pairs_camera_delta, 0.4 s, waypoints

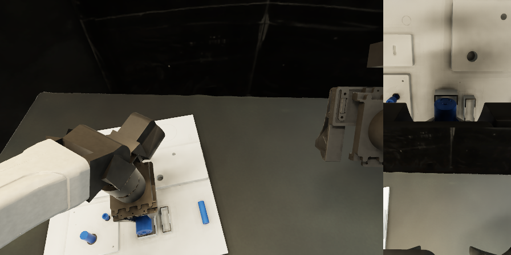R 249 29 369, 6 -18 98, 100 1 -6, 73. L -103 188 470, 0 46 89, 98 -17 8, 29. Camera 539, -3 -60 -80

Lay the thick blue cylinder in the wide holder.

R: position x=+0 y=+0 z=+0 rotation rx=-0.1 ry=-0.1 rz=+0.0 | L: position x=+0 y=+1 z=+1 rotation rx=-0.3 ry=-0.2 rz=-0.1 grip=-11
